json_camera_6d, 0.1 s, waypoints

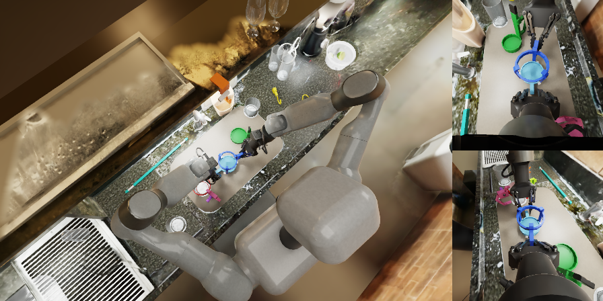R 68 32 1278, -45 46 76, -44 -86 26, 12. L -42 109 1281, 27 8 96, 60 76 -23, 35. Camera 1272, 0 -29 -96
{"right": {"position": [0.068, 0.032, 1.278], "rotation": [-0.778, 0.216, -0.590, -0.439, -0.859, 0.264], "gripper": 0.012}, "left": {"position": [-0.042, 0.109, 1.281], "rotation": [0.749, -0.643, -0.156, 0.605, 0.761, -0.234], "gripper": 0.035}}

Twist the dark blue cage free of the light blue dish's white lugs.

{"right": {"position": [0.069, 0.031, 1.278], "rotation": [-0.780, 0.217, -0.588, -0.437, -0.860, 0.263], "gripper": 0.000}, "left": {"position": [-0.041, 0.106, 1.281], "rotation": [0.751, -0.641, -0.158, 0.603, 0.763, -0.231], "gripper": 0.035}}
